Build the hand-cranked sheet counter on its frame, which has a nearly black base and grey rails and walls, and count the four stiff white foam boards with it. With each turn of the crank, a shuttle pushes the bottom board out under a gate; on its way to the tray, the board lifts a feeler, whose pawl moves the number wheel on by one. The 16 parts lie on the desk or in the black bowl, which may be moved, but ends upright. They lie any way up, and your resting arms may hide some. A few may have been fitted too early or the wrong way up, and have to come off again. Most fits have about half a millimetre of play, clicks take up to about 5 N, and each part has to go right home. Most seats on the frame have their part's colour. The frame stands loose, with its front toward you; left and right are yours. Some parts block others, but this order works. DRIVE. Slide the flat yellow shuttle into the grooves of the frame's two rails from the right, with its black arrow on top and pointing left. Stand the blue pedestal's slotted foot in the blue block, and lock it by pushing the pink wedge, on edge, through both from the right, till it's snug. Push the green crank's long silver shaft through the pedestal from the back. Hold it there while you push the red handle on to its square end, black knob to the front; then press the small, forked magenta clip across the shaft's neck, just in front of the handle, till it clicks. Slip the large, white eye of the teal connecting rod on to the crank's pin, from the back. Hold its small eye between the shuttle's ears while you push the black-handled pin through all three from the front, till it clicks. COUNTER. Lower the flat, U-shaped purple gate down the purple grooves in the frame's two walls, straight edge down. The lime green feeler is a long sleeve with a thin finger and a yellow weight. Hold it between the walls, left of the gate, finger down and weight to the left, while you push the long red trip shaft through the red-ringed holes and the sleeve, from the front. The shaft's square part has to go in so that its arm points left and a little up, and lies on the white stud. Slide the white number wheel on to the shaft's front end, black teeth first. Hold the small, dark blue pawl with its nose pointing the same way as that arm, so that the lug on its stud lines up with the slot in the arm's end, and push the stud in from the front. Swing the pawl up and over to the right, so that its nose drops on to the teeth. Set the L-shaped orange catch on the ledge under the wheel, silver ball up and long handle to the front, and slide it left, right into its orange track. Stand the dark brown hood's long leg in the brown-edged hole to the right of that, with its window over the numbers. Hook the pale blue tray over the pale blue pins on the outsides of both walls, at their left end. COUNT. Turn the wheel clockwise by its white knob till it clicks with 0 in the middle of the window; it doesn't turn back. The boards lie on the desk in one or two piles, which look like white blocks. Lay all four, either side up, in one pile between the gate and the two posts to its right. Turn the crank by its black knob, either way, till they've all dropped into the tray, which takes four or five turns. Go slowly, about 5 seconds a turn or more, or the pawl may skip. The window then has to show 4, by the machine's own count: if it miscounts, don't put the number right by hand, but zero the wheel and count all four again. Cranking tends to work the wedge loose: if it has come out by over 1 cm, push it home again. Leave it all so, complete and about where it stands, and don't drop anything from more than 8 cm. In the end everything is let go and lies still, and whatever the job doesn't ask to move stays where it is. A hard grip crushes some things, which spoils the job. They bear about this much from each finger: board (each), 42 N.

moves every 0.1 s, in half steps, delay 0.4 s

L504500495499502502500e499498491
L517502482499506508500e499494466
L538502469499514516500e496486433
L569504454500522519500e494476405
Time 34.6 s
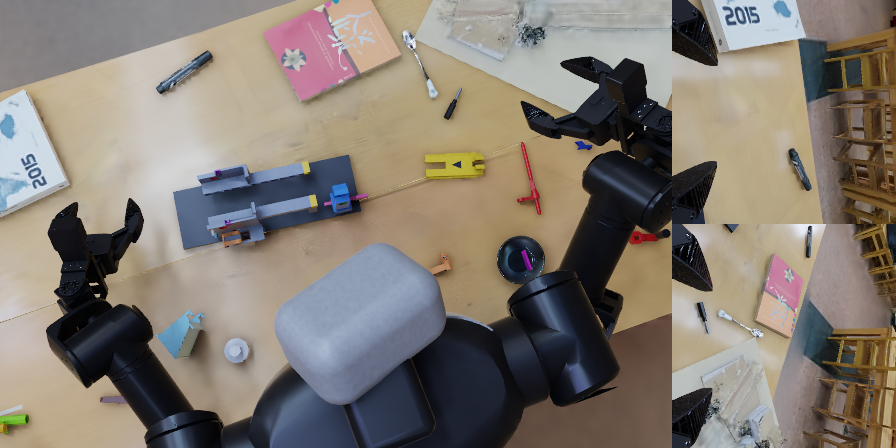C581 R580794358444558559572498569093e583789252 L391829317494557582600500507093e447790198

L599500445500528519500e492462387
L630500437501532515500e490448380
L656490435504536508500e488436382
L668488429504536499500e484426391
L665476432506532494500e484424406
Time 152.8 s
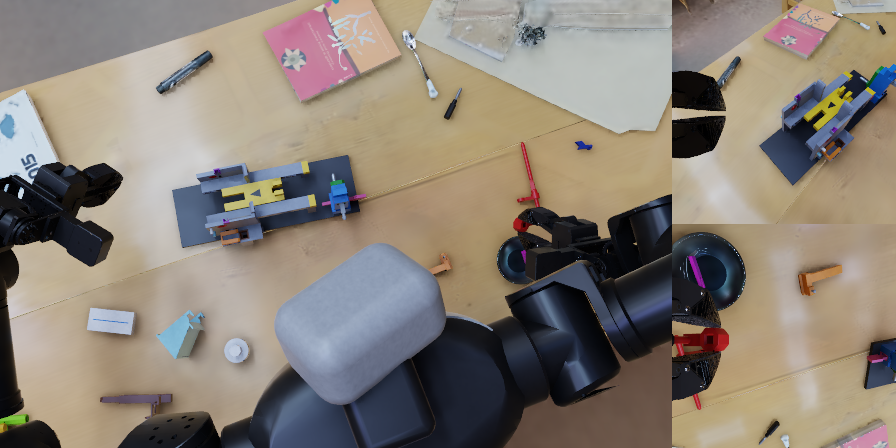C581 R578829302461584538499458591024e627692281 L409790315535587535455548425003e390752212

R391516505508522539490e507626468
R392510505507524541490e496628463
R397504505507528541490e485628452
R406502502506532538490e476624441
R411498499502532537490e464618437
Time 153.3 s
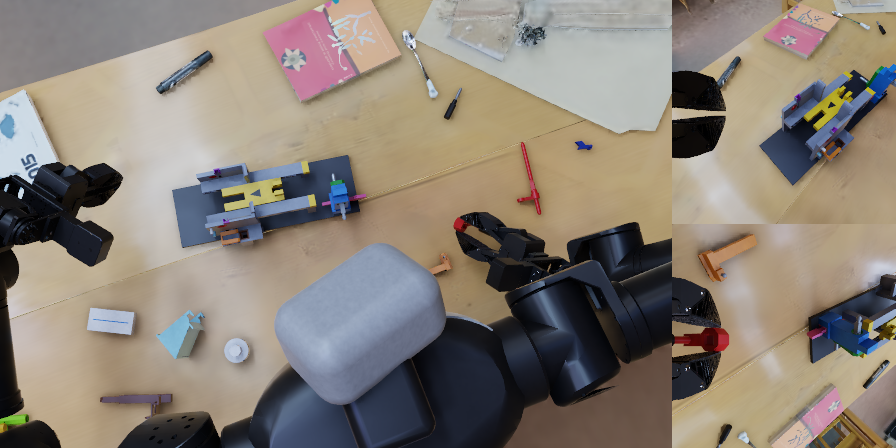C581 R551836303442563552527455585024e633721276 L409790315535587535455548425003e390752212

R417494501501534534490e454608436
R425492502500536532490e447602433
R431490498500536532490e439592432
R442492497498536529490e432582432
R447494494495534526490e430570434
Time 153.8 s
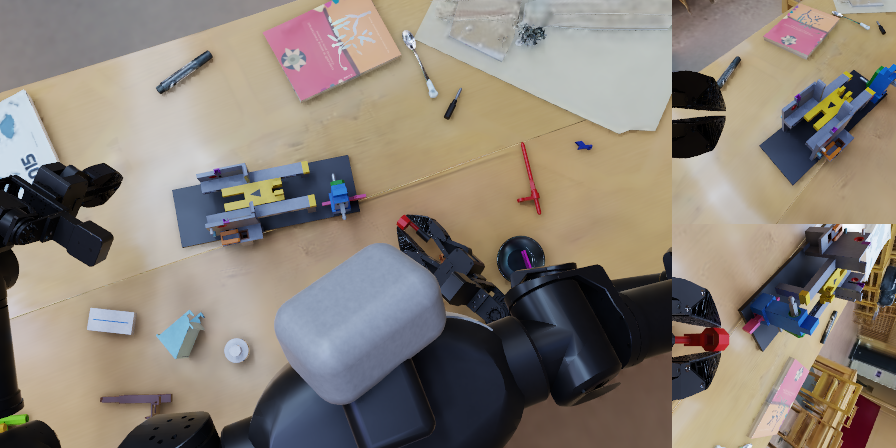C581 R526836305441538571563467570024e627752263 L409790315535587535455548425003e390752212

R453492495494534523490e430558438
R460492495495532521490e431548442
R467492493494528517490e435538448
R473494493493526514490e442528455
R477494494494522513490e447522463
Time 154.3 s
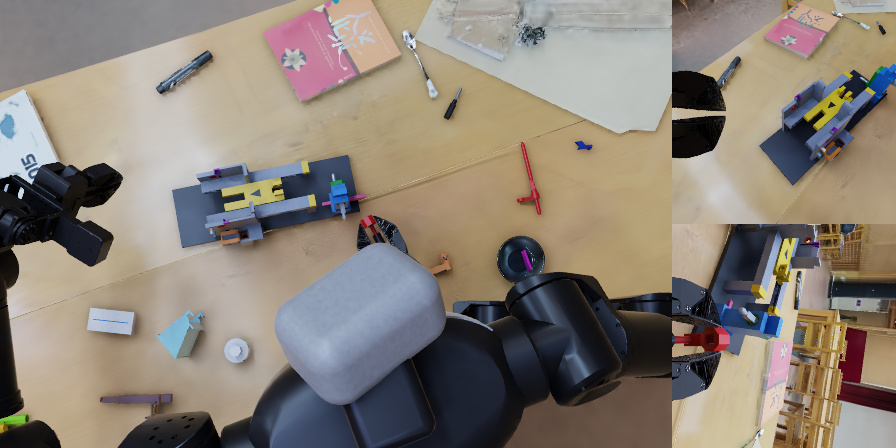C581 R510833305459526587588488545024e611774246 L409790315535587535455548425003e390752212

R481496494495516509490e457516471
R487498495497512508490e469510479
R492500497499508504490e481506487
Re493502496
hold
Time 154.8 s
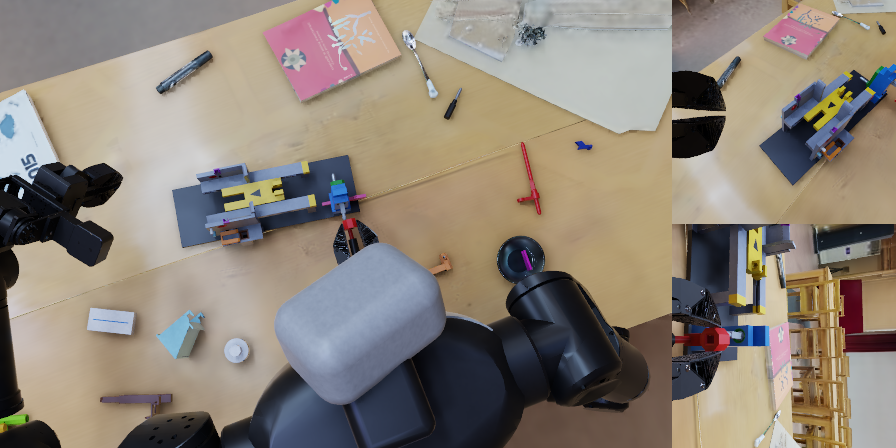C581 R502831303476526594597503524024e597782235 L409790315535587535455548425003e390752212

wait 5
R502500501499500496490
R501498503501500490490
R500496506502500494490
R499498508
R499498508
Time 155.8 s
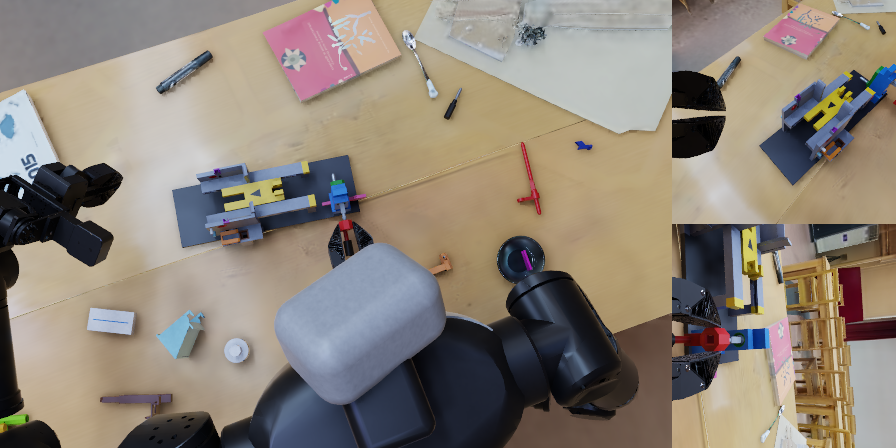C581 R501831303480526594598504519024e593783232 L409790315535587535455548425003e390752212

R497500508
R497500508
R497500508
R498500506
R497500508
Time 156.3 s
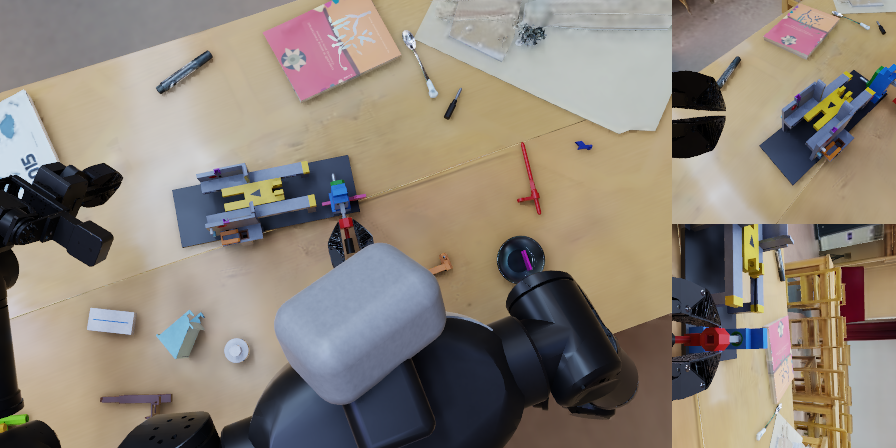C581 R501830304481526595598501519024e593784233 L409790315535587535455548425003e390752212

R497500508
R497500508
R498500506
R497500508
R497500508
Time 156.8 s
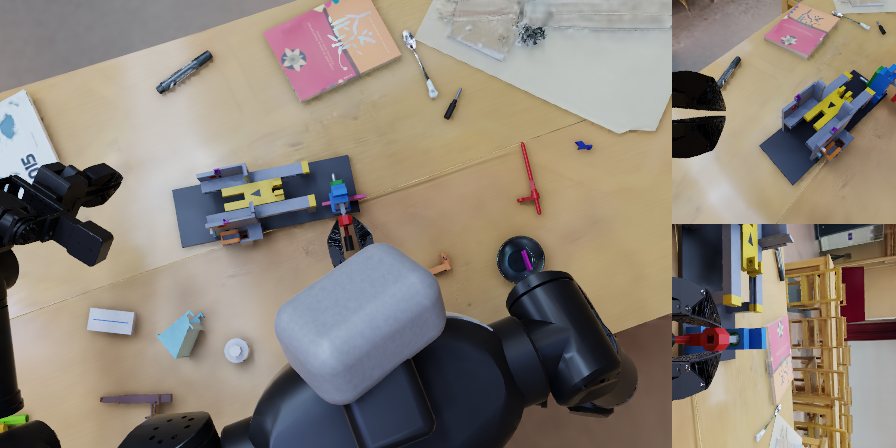C581 R500830305481526595598501519024e592784233 L409790315535587535455548425003e390752212

R497500508
R497500508
R497500508
R499500504
hold
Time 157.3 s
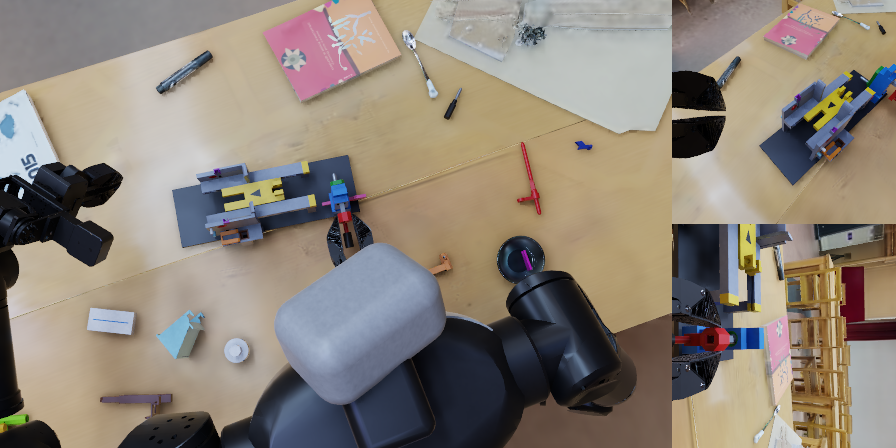C581 R500831306481526595598501519024e592784234 L409790315535587535455548425003e390752212

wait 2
R498500506
R499498508
R499498508
R499498508
R499500510 L501502498
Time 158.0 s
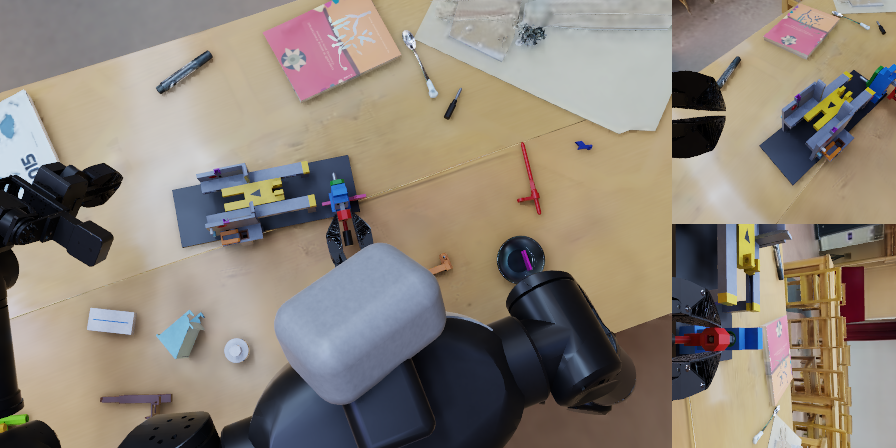C581 R500831307481526595598501519024e592784234 L409790315535587535455548425003e390752212

R499498510
R500500506
R500498506
R499498510 L501502498
R499498510502500501490
